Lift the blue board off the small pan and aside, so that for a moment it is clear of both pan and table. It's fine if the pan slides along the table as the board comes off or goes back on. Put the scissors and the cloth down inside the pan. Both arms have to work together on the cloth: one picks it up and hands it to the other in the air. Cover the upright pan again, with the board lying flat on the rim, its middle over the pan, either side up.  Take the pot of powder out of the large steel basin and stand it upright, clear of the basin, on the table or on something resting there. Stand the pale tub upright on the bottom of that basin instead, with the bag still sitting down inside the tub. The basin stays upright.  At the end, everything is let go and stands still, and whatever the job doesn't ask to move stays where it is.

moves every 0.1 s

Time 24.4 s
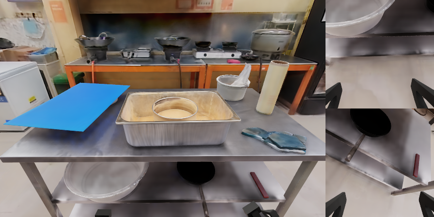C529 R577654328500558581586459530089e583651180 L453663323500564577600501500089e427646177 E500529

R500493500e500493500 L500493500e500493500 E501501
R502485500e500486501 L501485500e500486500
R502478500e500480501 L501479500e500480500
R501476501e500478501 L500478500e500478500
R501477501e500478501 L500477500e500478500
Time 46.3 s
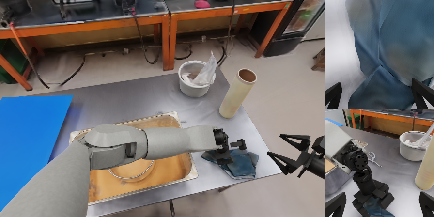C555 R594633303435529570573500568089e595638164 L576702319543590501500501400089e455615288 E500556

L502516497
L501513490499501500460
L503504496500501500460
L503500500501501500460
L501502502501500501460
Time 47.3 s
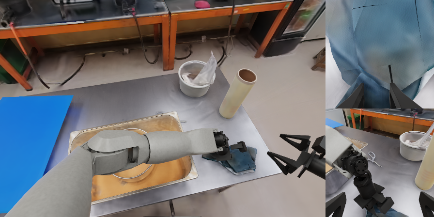C555 R594633303435529570573500568089e595638164 L577705316544590499499499400030e456618285 E500555

hold
hold
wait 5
L500490500
L499480500
L498463499
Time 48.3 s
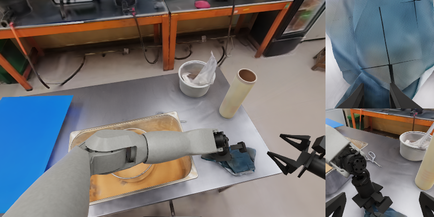C555 R594633303435529570573500568089e595638164 L576702315542591499499500400030e454617286 E500555

L500448503
L499436504498495496490e477495503
L496432503497490494490e473502495
L489437498496488493490
L483446492495490494490
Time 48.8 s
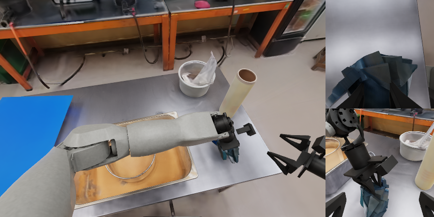C555 R594633303435529570573500568089e595638164 L574672319548588504511498401030e444614288 E500555

L482445499495486492490
L480438512496482490490e463484503
L478438517496480488490
L475449509495481488490
R493497511501495501500 L476461503493481489490e471511479
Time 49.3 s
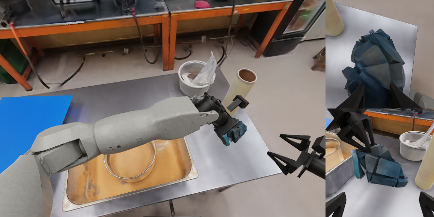C555 R594633303434529569573501569089e596639166 L562641326560578518545485412030e427611285 E500555

R486493521501490502500 L478469497491482489490e474505484
R481488534502486502500 L480466503491484488490
R488487529503489500500 L490473507496491491490
R488487530503489501500 L489481504494492492490e481488501
R488492523501490501500 L494490499495495494490e483481508
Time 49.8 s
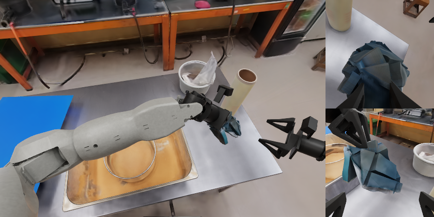C555 R585629315420525555557501582089e605641183 L555631326567571521559466427030e417611280 E500555

R486493528501488501500 L490481505492495491490
R489490525502489501500 L492479512496495493490
R489487530502489501500 L491481508491494490490
R489489526502490501500 L495492500493497493490e487489501
R482486536502486502500 L493491502490495489490e484490498
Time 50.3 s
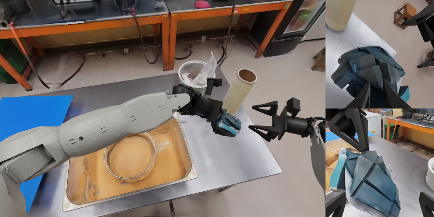C555 R577625327410521539540502592089e612641203 L551625329575564518559449438008e410607279 E500555

R476482545502481503500 L487484510488492487483
R477483546502481502500e514489576 L485477516486490484500
R478481545503482502500e514485574 L485487509484491485500
R500500500500500500500 L500500500500500500500
R500500500500500500500 L500500500500500500500
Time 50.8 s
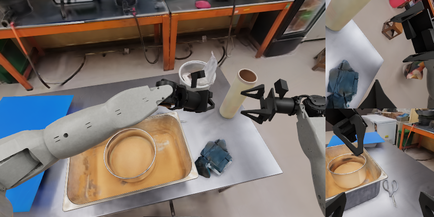C555 R571620338405518525526501597089e615639221 L545620334581555518557432454000e404606276 E500555

R498506493 L503491500497500496500
R497507499 L502489501497499495500
L502499499
L502499498
L502498498
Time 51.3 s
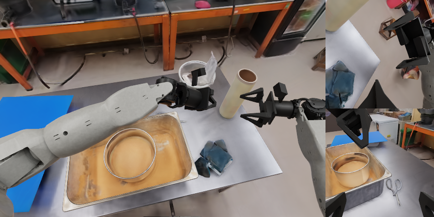C555 R570623336404518523524503597089e615640219 L546617334583553517554429455000e405606276 E500555

L502498499
R511501498 L502507495508510500520
R522501494 L502515491516519502520
R537503489500500498500 L499523491518522505535
R547507486e534483483 L498521494518522504523
R551508485e538479481 L497516498519521503532e495476516
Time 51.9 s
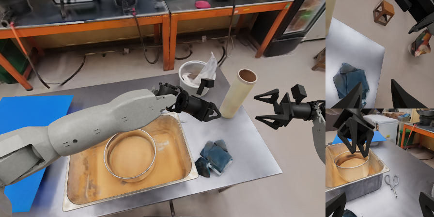C555 R585621333404518524524501597089e623636215 L547626328585553502534448422042e404603278 E500555

R552508484499500497500 L497515499520521503523e496472519
R542506487500500497500 L497515498521522503532
R528506490e525483488 L498514501521521504522
R512506494e523483490 L501515498519521503512
R504508496 L503518496519522503500
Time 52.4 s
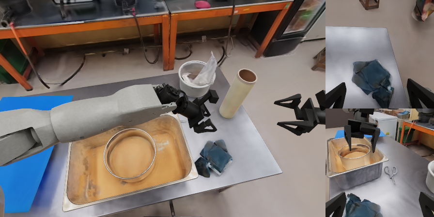C555 R600623328405519524524500597089e634628210 L546635325580559490504478403078e404592285 E500555

R502503498 L505519494519522502500
Re511491497 L506520494520523503500
R499502499e513489496 L506522494516523507500
R501504498 L507524494512523511500e528499517
R502502499 L510524495512524513500e534504517
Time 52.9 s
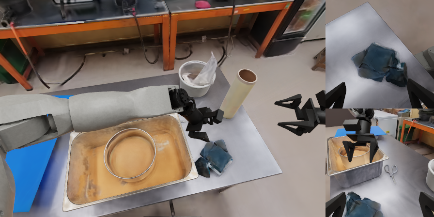C555 R601623328405521524524500597089e639624208 L546649322563574477459506409078e414587294 E500555

L512528492511524512500
R499501500e512490498 L510535485510525514500
Re514488497 L511532490511524514500e541507513
R501502499 L513527495512524513500e542513509
L515531492511523512500
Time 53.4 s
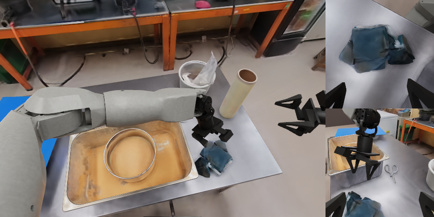C555 R601623328405521524524501597089e642621208 L549666318530592474423507436078e432588301 E500555

L510540483509524514500
L511535488510525514500e545515503
Re509492499 L513521495509519510500e536521497
R499502500e510491498 L513517495506513506500
R501503499 L504515490501507504500
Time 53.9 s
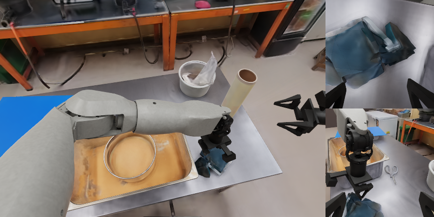C555 R600623328405520524524501597089e644620207 L553680312504598481406497466078e449593302 E500555

L500506498501502502500e504508497
L501499503e499506497
hold
L498502500
L498501501
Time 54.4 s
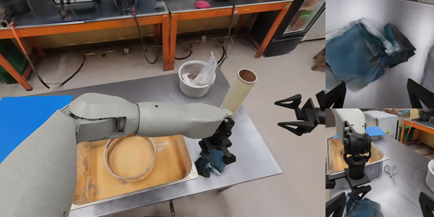C555 R601623328405520524524500597089e644619207 L554681312503598482406497467078e450595301 E500555

hold
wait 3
L499509497500498501500
L499516494501496501500
L500527490502493501500e498534481
L499535485502492501500e498544473
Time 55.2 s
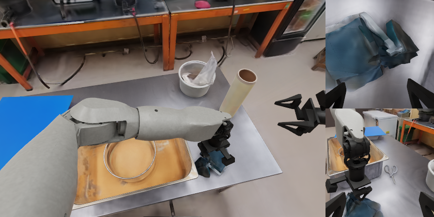C555 R601623328405520524524500597089e644619207 L553684313503599485408497462078e450598300 E500555

L498541481500492501506e498545471
L493543479499494502506
L494536484499497501505
L497527491e499528478
L499521499e500528477
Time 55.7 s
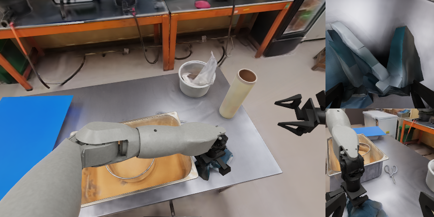C555 R601623328405520524524500597089e644619207 L551699307502599487411496454084e450613290 E500555

L497524492
L494525486
L496519493e502518484
L496514495499500501460e502515486
L496515492499499501460
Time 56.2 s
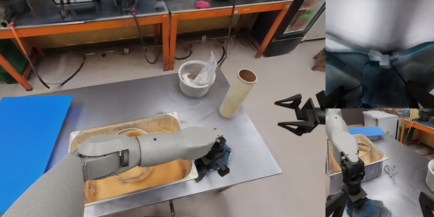C555 R601623328405520524524500597089e644619207 L552705307505599486411498454063e451620283 E500555

L495511493499500502460
L494508497499500502460
L494508497499500502462
L494508497500500502475
L494509497500500502489
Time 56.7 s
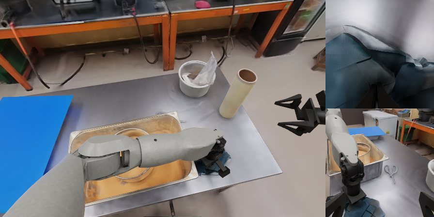C555 R601623328405520524524500597089e644619207 L553705306505599486412498453003e451621282 E500555

L494508497
L496505498
L496505498
L497505498
L497505498
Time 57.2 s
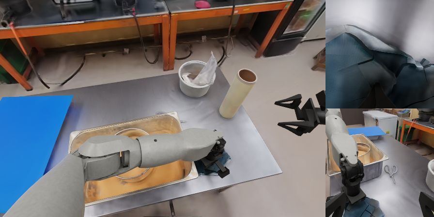C555 R601623328405520524524500597089e644619207 L552706306504599486411497454000e451621282 E500555

L497505498
L497505498
L497505498
L497504498
L497504498
L497505498
L497505498
L497504498
L497505498
L497505498
L497505498
L497504498
L497496499499500501522
L496488501499500501522
L499473504500500500539
L504459509501500499526e493494506
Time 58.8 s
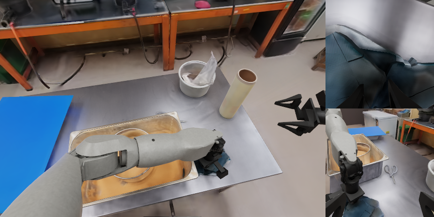C555 R601623328405520524524500597089e644619207 L549702305500599484412492453035e449620283 E500555

L511448514502500498536e497490510
L516445515502500497525
L513456509501501498535
L513464507501501497524
L509479505501501498513
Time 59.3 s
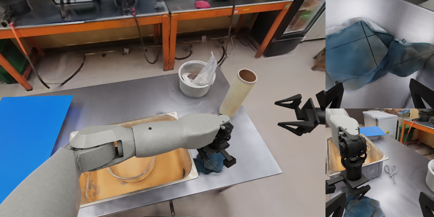C555 R601623328405520524524500597089e644619207 L552683310501599485412494453085e448615287 E500555

L507489501e502493507
L507494500e502494506
L507494500
L508492503
L508492503
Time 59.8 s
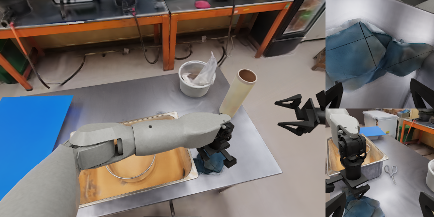C555 R601623328405520524524500597089e644619207 L552682310501599485412493453086e448613289 E500555

L506495501
L504498499
L502499499
hold
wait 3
L503508500502506500494
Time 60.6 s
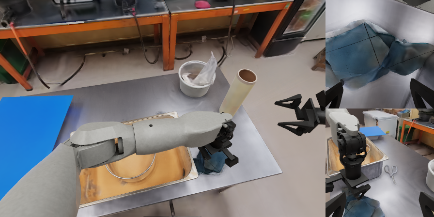C555 R601623328405520524524500597089e644619207 L553681310502599485412495454086e448613289 E500555

L505515501503512499494
L509523502505520499489
L511528504507524500493
L513530504507526500490
L515528503507527499493e519512492
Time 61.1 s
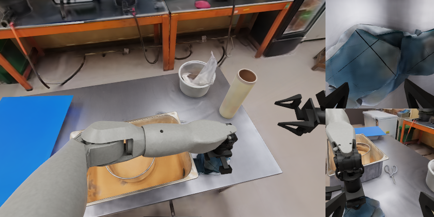C555 R601623328405520524524500597089e644619207 L557692310500600493401499487071e454612290 E500555

L512527504506523499489e516517487
L509530500504519499493
L502532494501510501500
L500526499e508521481
L501517501e506523479
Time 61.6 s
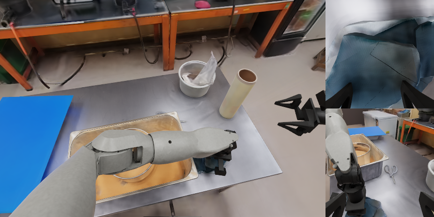C555 R601623328405520524524500597089e644619207 L562703314502600503401501514060e461618285 E500555

L497521494
L506517495498495502500
L515514501498488502500
L522513505499485501500e532513484
L523512505499485500500e533511484
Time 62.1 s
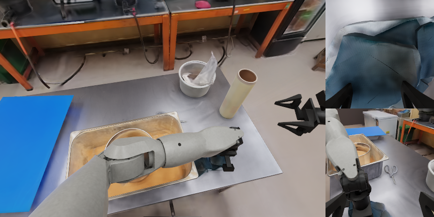C555 R601623328405520524524500597089e644619207 L568704318501600503400501500060e469622281 E500555

L523513503498485500500
L523511505499485501500
L523511506499485501500
L523511506499485501500
L513501501499493500500
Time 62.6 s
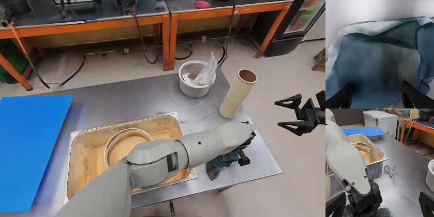C555 R601623328405520524524500597089e644619207 L582704324500600503404501473060e486621277 E500555

L502491496500502500500
L488481493501510501511
L482472493503514501511
L475471490506521500519
L469474486508526500514
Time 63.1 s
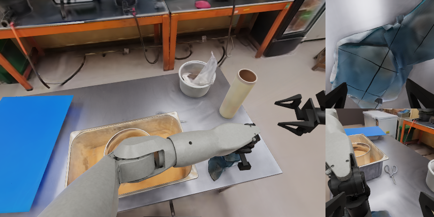C555 R601623328405520524524500597089e644619207 L579692316504600507400504498078e475620281 E500555

L463479482508527501514
L462479483507527501508
L469483487506521501505
L477486494505515501500
L488493500503507501500
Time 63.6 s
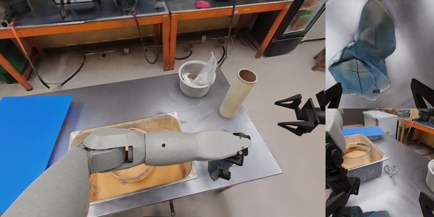C555 R601623328405520524524500597089e644619207 L565683309506599515406500534088e455617287 E500555

L496498501502503500500e495505496
Le499508494
L499504497
L498504497
L498503499
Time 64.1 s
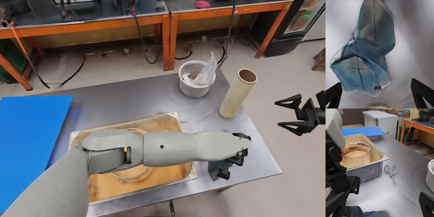C555 R601623328405520524524500597089e644619207 L565682309507598516407501536088e454617286 E500555

L499502500
hold
L499502500
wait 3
L500509502499499500500
L501517503498499500500
L503529504497500499500
L504536505497500499500e509516485
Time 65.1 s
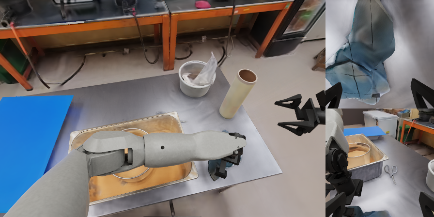C555 R601623328405520524524500597089e644619207 L564690311507599514407502536088e455619284 E500555

L505536504497500499500e512518483
L506536499496499499500
L505530498
L504524500
L504517500
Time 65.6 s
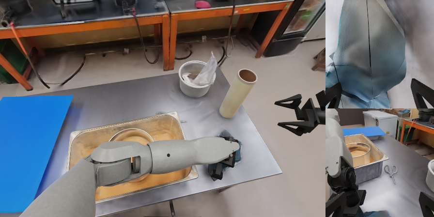C555 R601623328405520524524500597089e644619207 L565705312508599510406504535088e459624279 E500555

L503513500e506510490
L503511500e505510489
L502512496
L502509495499501500460
L500507496499501500460
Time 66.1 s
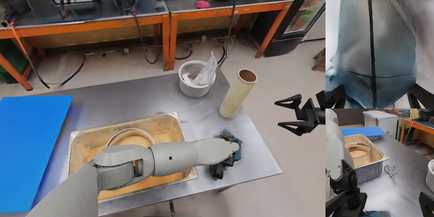C555 R601623328405520524524500597089e644619207 L568707312511599510407506535065e461626276 E500555

L497506497500500501460
L495507498500500502460
L494507499500500502461
L494507500500500502472
L495506500500500502473
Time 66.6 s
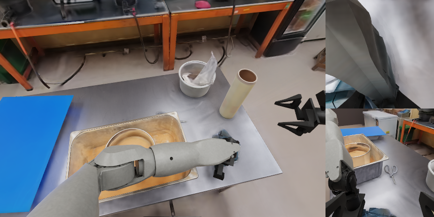C555 R601623328405520524524500597089e644619207 L569707312511599510407507536028e462626276 E500555

L495506500500500501473
L496506500
L496505500
L495505500
L495506500
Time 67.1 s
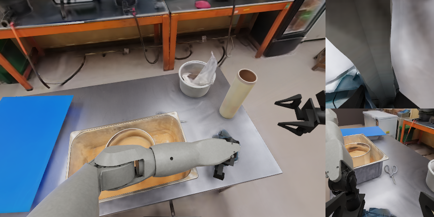C555 R601623328405520524524500597089e644619207 L569707312511599510407507536027e462626276 E500555

L495506500
L495505500
L495505500
L495506500
L495505500
